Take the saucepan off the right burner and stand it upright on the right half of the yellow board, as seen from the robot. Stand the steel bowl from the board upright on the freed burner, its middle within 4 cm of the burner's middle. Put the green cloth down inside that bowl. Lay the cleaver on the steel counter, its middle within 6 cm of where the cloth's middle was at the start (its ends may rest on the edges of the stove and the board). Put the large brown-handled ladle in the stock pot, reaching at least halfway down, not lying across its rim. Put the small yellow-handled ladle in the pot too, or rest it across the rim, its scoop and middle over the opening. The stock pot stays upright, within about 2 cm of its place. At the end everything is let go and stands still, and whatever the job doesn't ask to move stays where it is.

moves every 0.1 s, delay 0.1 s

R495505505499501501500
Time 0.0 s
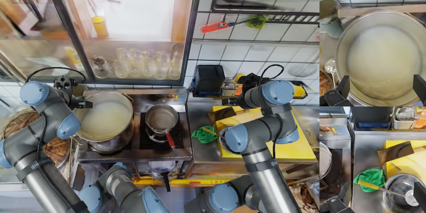C556 R590667366500587549600499501087 L407671363501589546600500499088

R481520519497503505500
R459543537495506510500
R439568550491508514500
R425588551488511516500
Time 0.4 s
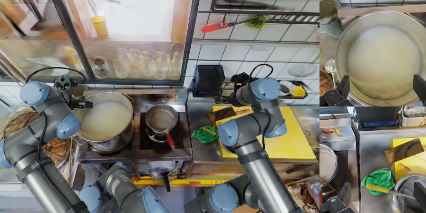C556 R581676375496589545600507496087 L407671363501589546600500499088

R418603544485513518500
R415613531483515517500
R419614516482515516500
R428608501482515513500
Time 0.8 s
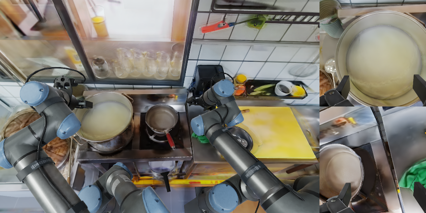C556 R552713389482594530594525477087 L407671363501589546600500499088

R442594490484513511500
R458573486487510507500
R475546488492506504500
R489520494496503502500
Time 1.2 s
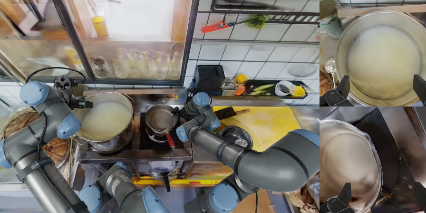C556 R533744386474595516586530458087 L407671363501589546600500499088

R497505498
hold
hold
hold
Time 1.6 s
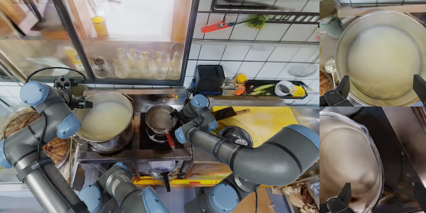C556 R531747385473595514584530456087 L407671363501589546600500499088

R498506502500500499460
R497512503500500499460
R496516503500500499460
R497513502500500500477
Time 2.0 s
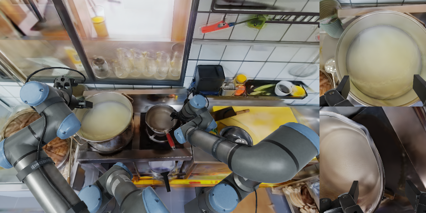C556 R530750386474596514585530456060 L407671363501589546600500499088

R496514501500500500493
R496515502
R496514501
R497513501
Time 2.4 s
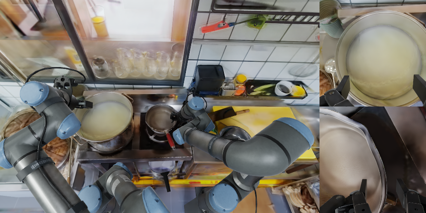C556 R529754387474595514585530456044 L407671363501589546600500499088

R497514501
R497513501
R498507501500500500460
R499502500500500500460
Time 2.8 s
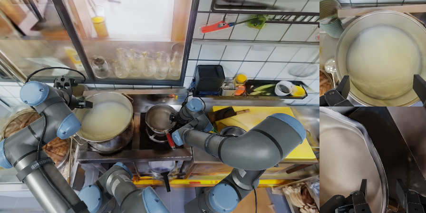C556 R528759387474595514585530456044 L407671363501589546600500499088

R500501500500500500460
R500501500500500500474
R500501500500500500491
R500500499500500500494
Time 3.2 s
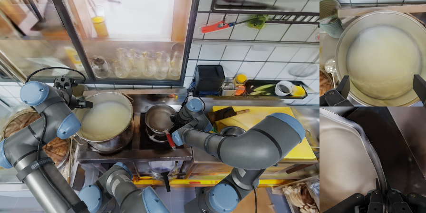C556 R528759387474595514585530456005 L407671363501589546600500499088

R500500499500500500494
R500500499500500500495
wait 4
R504482499
R507465497
R521451492
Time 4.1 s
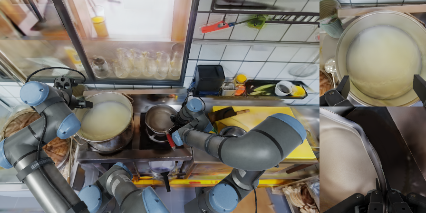C556 R529756386474596514585529456005 L407671363501589546600500499088

R532453486501501500494
R545457481501502500494
R547462479
R549464479500502501494
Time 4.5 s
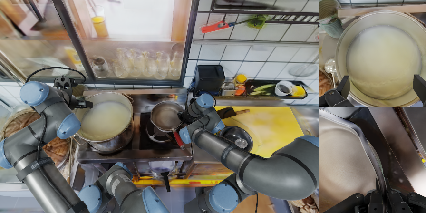C556 R541740381475596514584529455005 L407671363501589546600500499088

R549464478
R549464478
R549464478501501500494
R548463479
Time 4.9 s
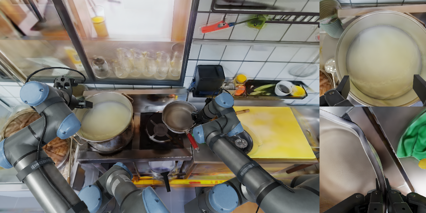C556 R559728373474596514583529453005 L407671363501589546600500499088

R548463479501502500494
R549463479
R549463479
R549463478500501501494
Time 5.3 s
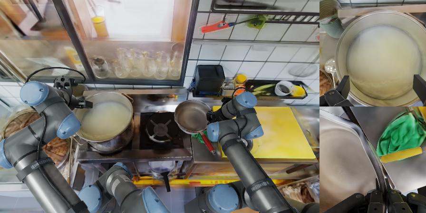C556 R576716365475596515583529452005 L407671363501589546600500499088

R549463478500502501494
R549463478
R549463479
R549463479501501500494
